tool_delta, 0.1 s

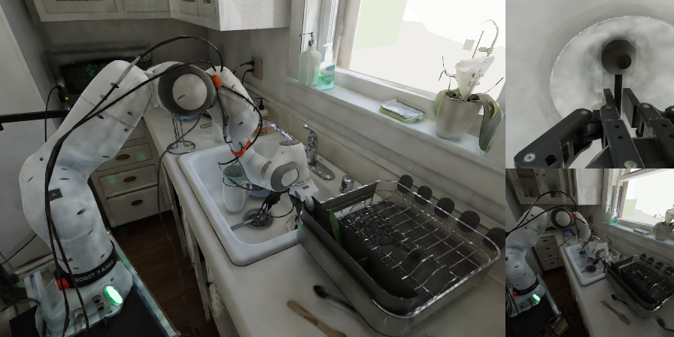R 195 724 719, 24 97 -11, 40 1 92, 16. Camera 589, 0 55 84, 100 0 0

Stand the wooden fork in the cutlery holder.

R524457430500503500521
